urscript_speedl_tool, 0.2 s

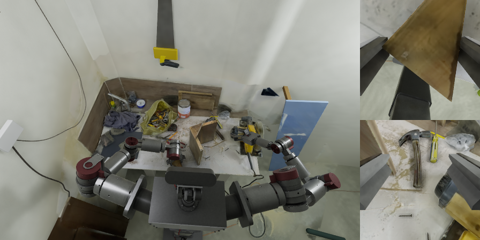R 390 1217 662, -40 65 65, 85 0 53, 59. L -37 1393 494, 0 100 0, 96 0 29, 67. Camera 1441, -1 85 53, 100 1 0

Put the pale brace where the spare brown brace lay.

speedl(in_tool([0.000, 0.000, 0.000, 0.00, 0.00, 0.00]), a=5) # right
rq_move(69) # right
speedl(in_tool([0.054, -0.065, -0.009, -0.01, 0.03, 1.23]), a=5) # left
rq_move(91) # left
